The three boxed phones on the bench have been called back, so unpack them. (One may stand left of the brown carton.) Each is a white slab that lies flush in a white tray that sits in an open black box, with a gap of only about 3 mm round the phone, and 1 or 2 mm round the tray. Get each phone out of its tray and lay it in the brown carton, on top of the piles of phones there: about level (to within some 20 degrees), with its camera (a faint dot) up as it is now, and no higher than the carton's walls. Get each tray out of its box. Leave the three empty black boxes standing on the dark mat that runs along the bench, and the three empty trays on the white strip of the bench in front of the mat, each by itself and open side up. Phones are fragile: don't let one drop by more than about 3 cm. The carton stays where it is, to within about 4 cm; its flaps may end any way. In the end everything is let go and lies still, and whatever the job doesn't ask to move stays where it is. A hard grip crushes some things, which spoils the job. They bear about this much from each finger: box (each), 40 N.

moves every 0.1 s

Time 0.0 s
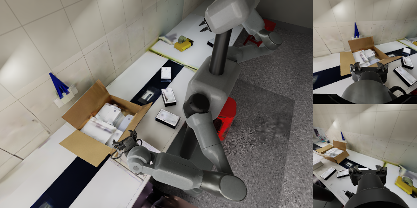C552 R586667569419558509509497600090e684653485 L448706356454556569582497557089e565673281

L499499505500501500500e496498499
L496497520500504501500e486493495
L494495541500507502500e471486490
L497495562500511502500e457480488
L504498579500513501500e444477490
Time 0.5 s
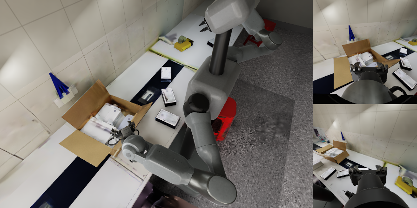C552 R586667569419558509509497600090e684653485 L445703375460555574588499548089e551668279

L514503590501515500500e435475494
L529508596502516497500e428476500
L543514596503515494500e425479508
L555518591502514492500e424484516
L565522580501513490500e427489523
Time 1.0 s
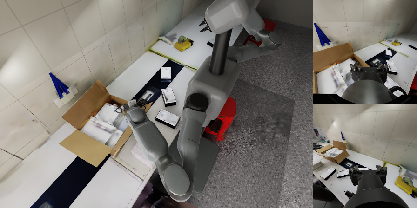C552 R586667569419558509509497600090e684653485 L463709422483553583596490526089e515658282

L571521567500512489500e434494527
L570521551499510488500e443499529
L562517538498508490500e455502527
L549514525498506493500e467503523
L532508513499504495500e481502514
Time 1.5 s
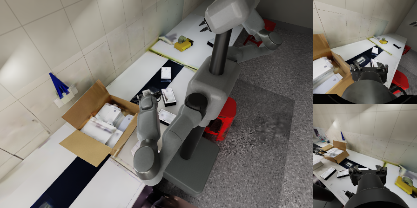C552 R586667569419558509509497600090e684653485 L492718443503556583596474514089e491657295

L513503504499502498500e493501505
L503500501
hold
hold
hold
L501500503501500499500e497500502
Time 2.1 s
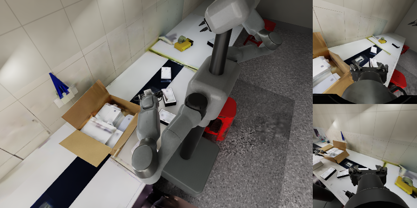C552 R586667569419558509509497600090e684653485 L494718444505557582596473513089e488657297

L503501511502499497500e490501508
L504503520502496494500e479503518
L506507528502494492500e471505527
L509513532501492490500e465506537
L511522532498490487500e462506546
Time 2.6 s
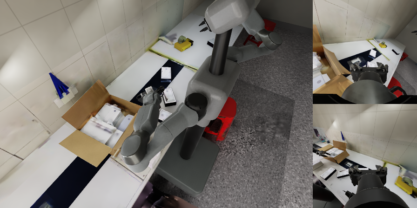C552 R586667569419558509509497600090e684653485 L498721457503554584589460522089e476659311

L514533529494488486500e461507555
L516544523489486487500e463508563
L522555512484486487500e467508569
L525563498479486489500e474508572
L526567484475486492500e480508574
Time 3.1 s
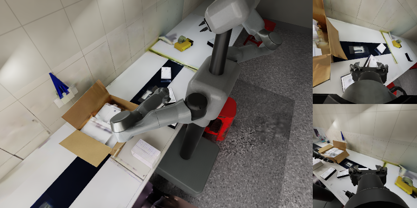C552 R586667569419558509509497600090e684653485 L509747462496575566568453557089e460663344

L528565471473486495500e487507574
L527559459471488498500e494507571
L525549452472490500500e500506564
L519537452475492503500e504504555
L514526455479494504500e506503545
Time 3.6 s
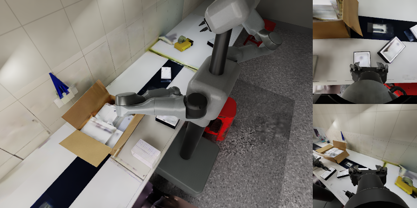C552 R586667569419558509509497600090e684653485 L521772439487597522553488584089e458666376

L509516466484496503500e506502532
L504509479490498502500e504501518
L500504493497499501500e502500507
L499502499
hold
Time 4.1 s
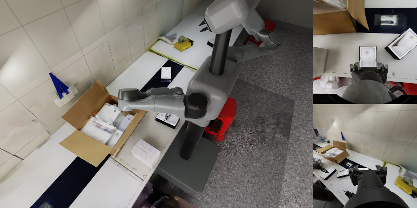C552 R586667569419558509509497600090e684653485 L523775431484598510551500586089e460666384

hold
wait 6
L498502501500499500484
L496504503500499500484
L495504503500500500489
L497503501
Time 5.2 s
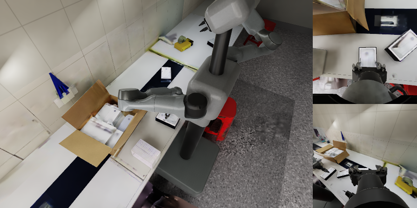C552 R586667569419558509509497600090e684653485 L522777432484598510550499586074e460667384

L498504500
L499505500
L500506499
L501506499
L501505499
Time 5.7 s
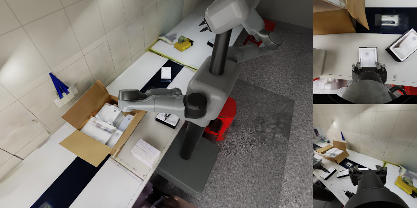C552 R586667569419558509509497600090e684653485 L521779432484598510550500586074e460668384

L501505500
L500505500
L500505500
L500505500
L501505500
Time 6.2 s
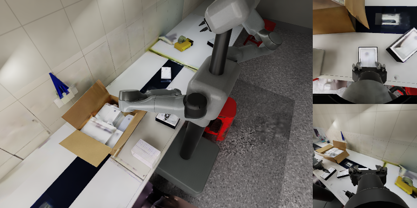C552 R586667569419558509509497600090e684653485 L521781432484598510550500587074e460669385

L501506499
L501505499
L501503500
hold
hold
hold
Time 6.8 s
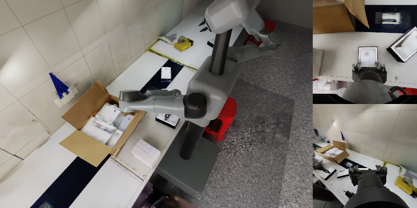C552 R586667569419558509509497600090e684653485 L521782432484598510550500586072e461670385

L500501500500500500485
L500501500500500500485
L500501500500500500486
L500501500500500500486
L500500500500500500486
L500496500
L500491499
L500486500
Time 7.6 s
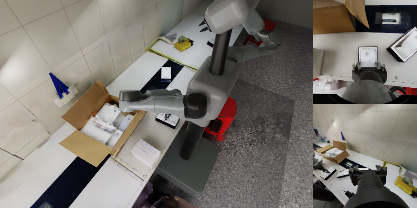C552 R586667569419558509509497600090e684653485 L521781432484598509550500586072e460669385

L501483501
L500483501
L500488500
L500494500
L501497499
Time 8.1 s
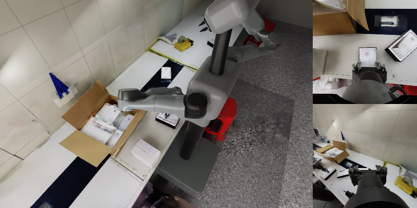C552 R586667569419558509509497600090e684653485 L521776432484598510550500586072e460666384

L500498499
L500498500
hold
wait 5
L497499504501501500490e500498500
L489498516504504502490e499492499
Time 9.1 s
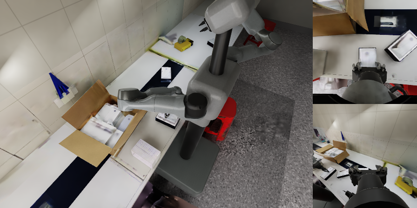C552 R586667569419558509509497600090e684653485 L521775434484598511552498586072e460664384

L477494532509507503490e497484497
L466490545513511505490e496475493
L457483552516515506490e496468490
L454477554516519507490e497462487
L451470551514521508490e499458485
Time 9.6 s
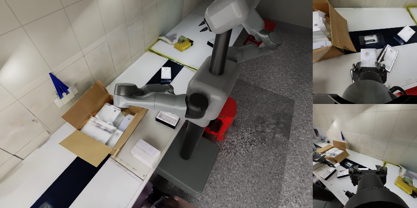C552 R586667569419558509509497600090e684653485 L506769456484591538571484568072e458652380

L452465545512523509490e501456484
L451462535509524509490e504454481
L452462521505523509490e506454478
L451462507501521509490e509456476
L452464494496519508490e511458475
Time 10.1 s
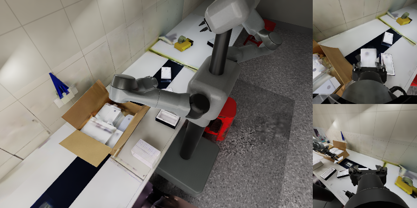C552 R586667569419558509509497600090e684653485 L484748471496584554597490524072e461628369

L452465484493516507490e513462475
L453466477492512506490e514466476
L457468471491508505490e514470477
L462472470491505504490e514475480
L468476474493503503490e512481483
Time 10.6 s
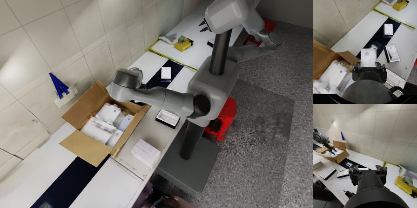C552 R586667569419558509509497600090e684653485 L465733458498592540600500505072e467613358

L476481479494501502490e509487487
L485488487496500501490e505493492
L492495496e502497497
L496499499
L497500500
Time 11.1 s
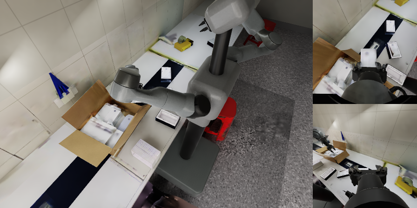C552 R586667569419558509509497600090e684653485 L460729453498593536600501504072e469610355

L497499501
L498499500
L498499500
hold
L494502502501500500490e499502501
L482507507503501500490e497505506
L467515510504502501490e493509512
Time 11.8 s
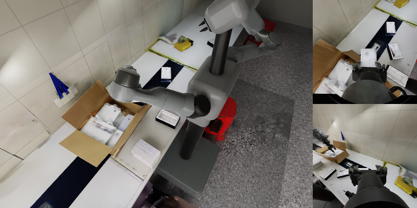C552 R586667569419558509509497600090e684653485 L455730455498592539600501502072e468611356

L452523509503504502490e491513518
L443530504502507502490e489517523
L437535495501510503490e489521525
L438539482497513504490e489524525
L443540469493516504490e490525525
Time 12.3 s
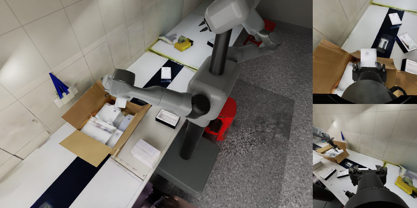C552 R586667569419558509509497600090e684653485 L429747453503592539598505481072e463621367

L450538459490518503490e491526525
L456533452487517502490e493525522
L464527453487515502490e495522519
L473518461489512502490e497517514
L484510475492507501490e498510508
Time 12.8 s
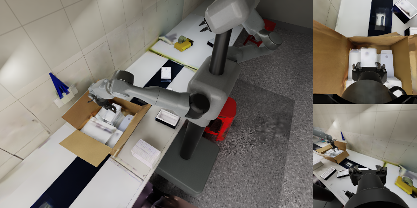C552 R586667569419558509509497600090e684653485 L412761432509598518589500454072e461631376

L493503491497502500490e499505504
hold
hold
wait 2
L501506501
L501511501
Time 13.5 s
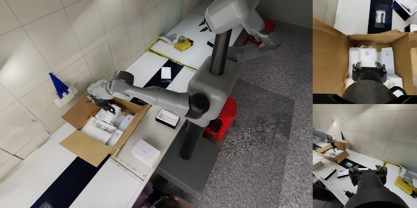C552 R586667569419558509509497600090e684653485 L411762431509598516588500453072e460633378

L501510500
L500508500
L499507501
L500508501
L500506502
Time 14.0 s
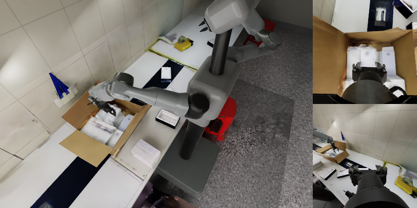C552 R586667569419558509509497600090e684653485 L411767431509598516588499453072e460636378

L499503502
L499501502
L500500501500500500514
L500500501500500500511
L500500501500500500509
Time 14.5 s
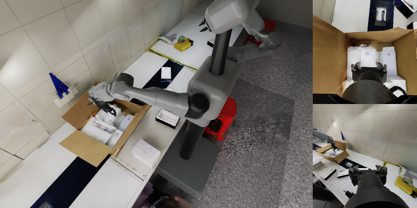C552 R586667569419558509509497600090e684653485 L411767431509598516588500453081e460636379

hold
hold
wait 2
L501494500
L501488500
L500484500
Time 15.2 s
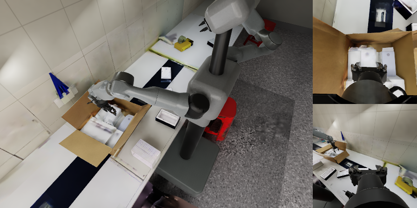C552 R586667569419558509509497600090e684653485 L411765432509598516588500453082e460635379

L500489499
L500491497
L501490497
L500493497
L500498498
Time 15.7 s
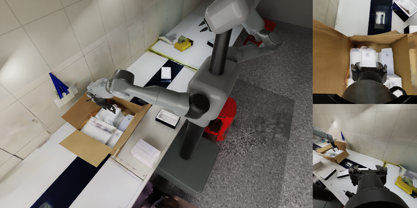C552 R586667569419558509509497600090e684653485 L411759432509598517588500453082e461631378

L501501497
L500501497
L500500498
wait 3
R498501500e500500500
R491504500500500502500e500499500
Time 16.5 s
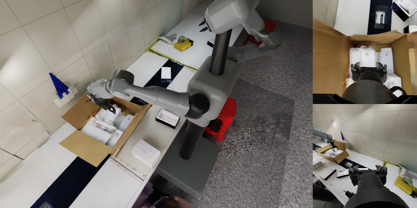C552 R585667570419557509509497600090e684653485 L411760431509598516588500453082e461631377

R481509498499500503500e500498500
R473515496497500504500e499496501
R466518494496500506500e499495501
R461523493495502507500e499495502
R458526491493504508500e499495502
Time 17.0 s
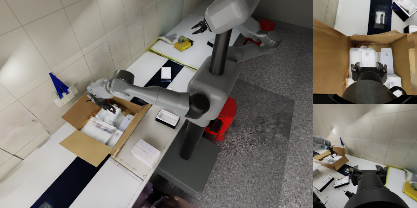C552 R569674569412547510513503599090e684651486 L411759431509598516588500453082e461631377

R459529489490505508500e499494502
R462533489487508508500e498493503
R466537490485511507500e498493503
R472542489483512506500e498493502
R479546489482514504500e498493503
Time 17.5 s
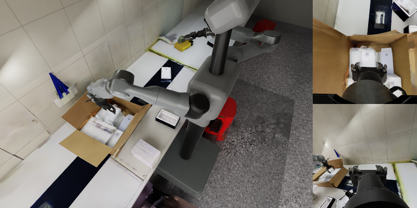C552 R553689568409537519531529591090e683648486 L411759431509598516588500453082e461631377

R486551488480515502500e498494502
R492553485480515500500e498494502
R499553484481515498500e499495502
R503549482482513497500e499495502
R505542483485511497500e499496502
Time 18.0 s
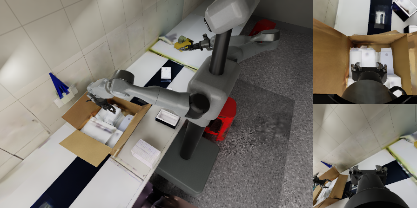C552 R551712564415544530551554567090e683645487 L411759431509598516588500453082e461631377

R505533486489508497500e499497502
R502521488493504498500e499499502
R500508494497501499500e499500501
R499502497
hold
